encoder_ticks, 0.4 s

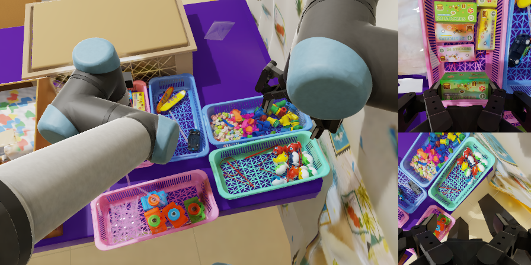R joints -205 -117 117 -89 -89 18, 327 -195 302, 0 2 -100, -67 -74 -1, 85. L joints -205 -83 126 -132 -90 -29, 454 134 78, 0 0 -100, 7 -100 0, 60. Camera -2 -3 806, 54 -5 -84, -10 -99 0
-280,717,3377,1034,1036,2253,85,-286,1105,3477,541,1023,1716,60

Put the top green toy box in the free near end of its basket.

-280,717,3377,1034,1036,2253,85,-293,1096,3491,531,1025,1706,60
